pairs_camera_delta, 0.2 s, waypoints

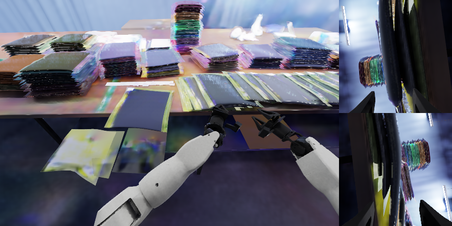R 434 6 684, -52 -61 60, 14 -75 -65, 49. L 255 -19 700, 40 -58 72, -12 74 66, 41. Base. Head 0 44. Camera 513, -2 -73 -68

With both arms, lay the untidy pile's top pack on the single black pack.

R: position x=+3 y=-11 z=+10 rotation rx=+1.5 ry=+0.6 rz=-1.9 grip=-1 | L: position x=-1 y=-1 z=+1 grip=+1 | base forward=+0 left=+0 turn_left=+0.0
